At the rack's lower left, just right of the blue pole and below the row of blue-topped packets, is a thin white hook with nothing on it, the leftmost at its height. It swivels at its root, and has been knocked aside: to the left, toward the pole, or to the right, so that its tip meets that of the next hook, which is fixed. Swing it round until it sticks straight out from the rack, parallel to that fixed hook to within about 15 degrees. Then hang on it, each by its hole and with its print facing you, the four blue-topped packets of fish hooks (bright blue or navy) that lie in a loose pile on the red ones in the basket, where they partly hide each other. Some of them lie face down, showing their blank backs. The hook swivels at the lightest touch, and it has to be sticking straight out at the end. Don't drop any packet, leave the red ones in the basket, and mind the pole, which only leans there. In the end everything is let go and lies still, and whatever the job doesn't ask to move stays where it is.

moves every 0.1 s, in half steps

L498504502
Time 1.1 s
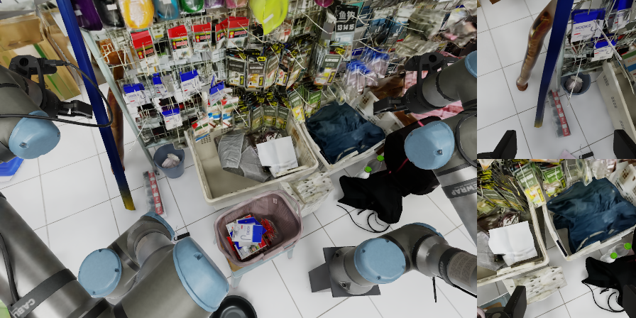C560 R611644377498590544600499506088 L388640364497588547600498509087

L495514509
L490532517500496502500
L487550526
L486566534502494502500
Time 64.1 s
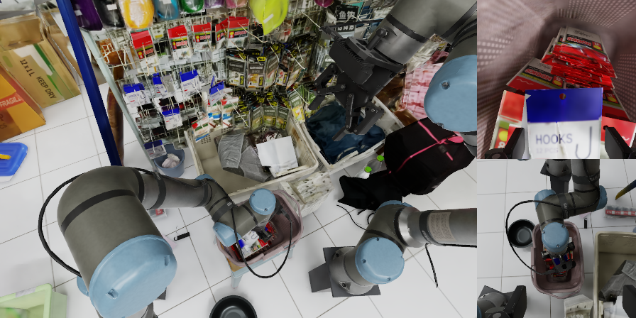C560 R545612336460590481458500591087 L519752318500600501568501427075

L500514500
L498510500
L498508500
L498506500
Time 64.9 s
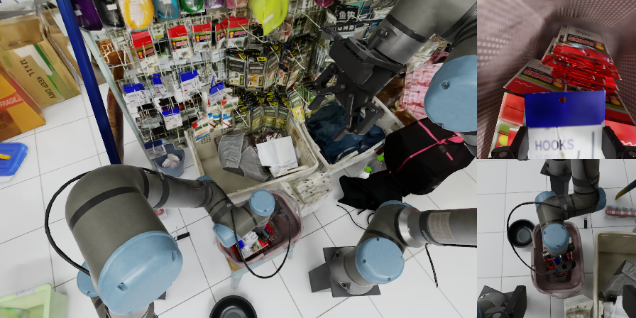C560 R545612336460590481458500591087 L519754319500600501568501427068

L500500498500500500486
L500500498500500500486
L500500500500500500486
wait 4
L500496500
L500492500
L500480500
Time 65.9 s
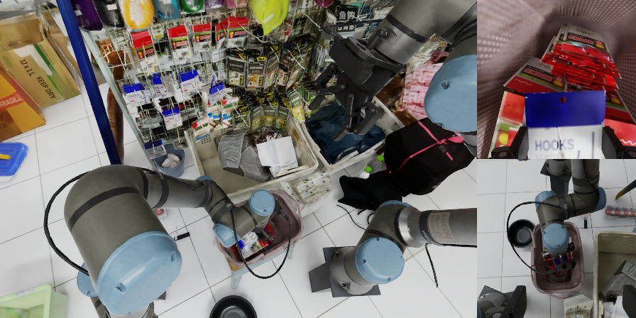C560 R545612336460590481458500591087 L518754318500600501568501427068

L502470502
L502464502
L502466502
L502478500
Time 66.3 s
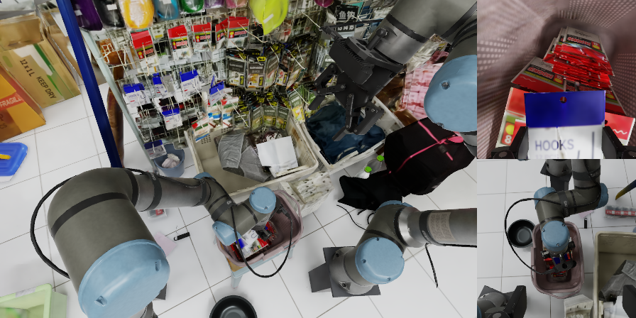C560 R545612336460590481458500591087 L518749318500600501568501427068

L502490500
hold
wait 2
L499476506506494497490
L496416517519482494490
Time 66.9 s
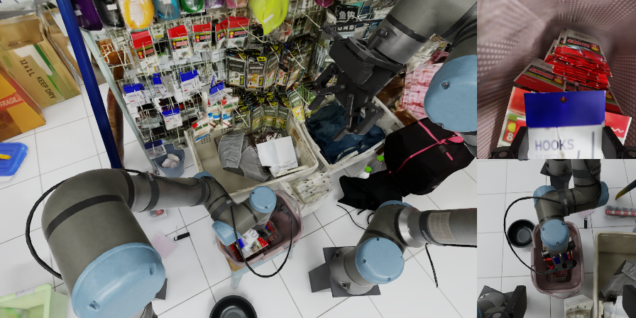C560 R545612336460590481458500591087 L519747319501600502569501427068

L485344526533466490490
L471300524543456485490
L462306517540456483490
L467362508528468485490
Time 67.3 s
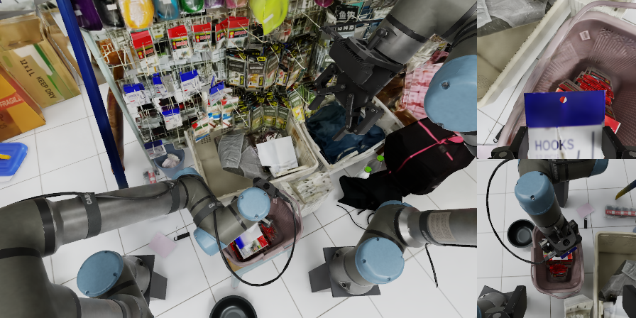C560 R545612336460590481458500591087 L514713323506596528586509449068

L482436502513484492490
L494486501
hold
hold
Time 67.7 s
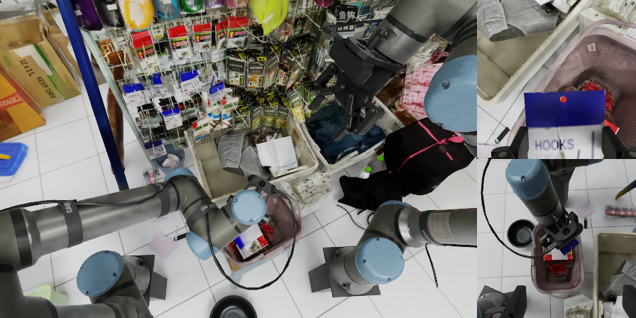C560 R545612336460590481458500591087 L512707323507595532588509454068

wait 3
L498502504
L500506514502498500490
L497514529504496498490
L495522543505492495490
L489528558507490495490
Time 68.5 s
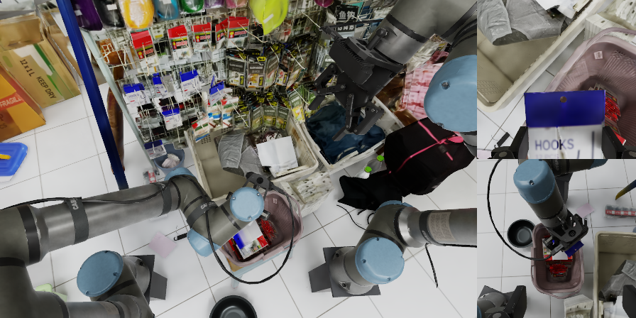C560 R545612336460590481458500591087 L512710329508594534590508457068

L484534570509486495490
L475540581511484495490
L468542588513482492490
L459544593515482492490
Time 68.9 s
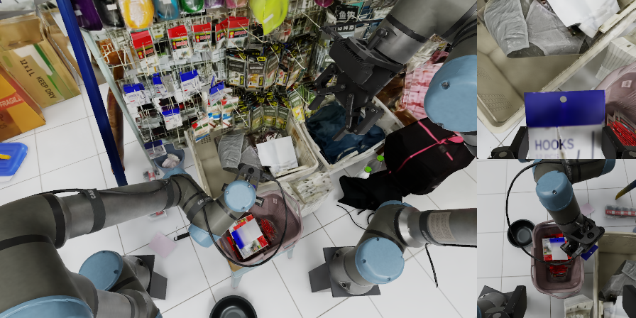C560 R545612336460590481458500591087 L508716341508591541593508465068

L447544597517480492490
L435544598519478494490
L425542595519476494490
L414538589521476493490
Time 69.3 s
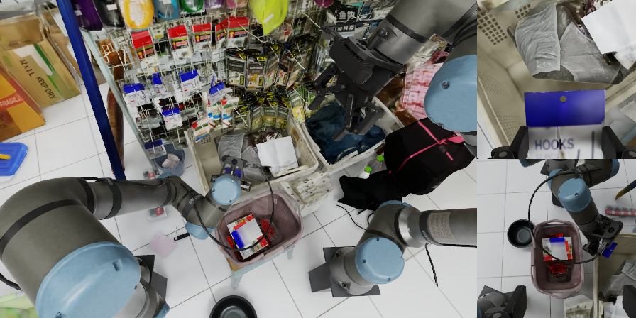C560 R545612336460590481458500591087 L495725361505584554598506481068

L403534582521474493490
L394530573522474495490
L387524564522474497490
L383518552522474497490
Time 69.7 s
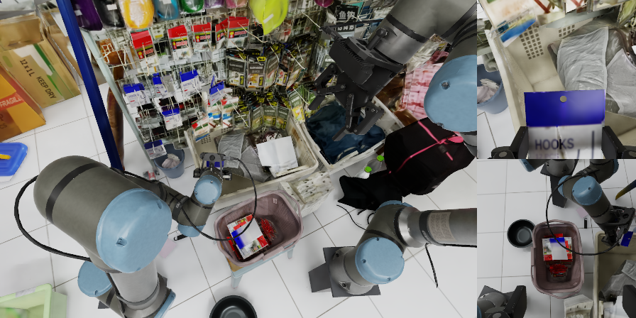C560 R545612336460590481458500591087 L479730373499577564600505496068

L380512542522472497490
L379506530522472499490
L380500520520474500490
L384496510520476502490
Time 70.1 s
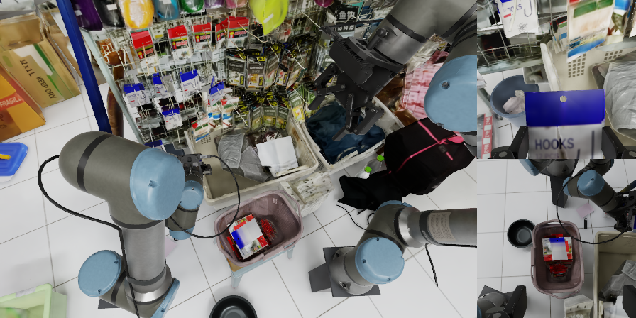C560 R545612336460590481458500591087 L454731380486566574599503516068

L392490503518476502490
L399488494518476502490
L406484489516478502490
L416484486514480502490
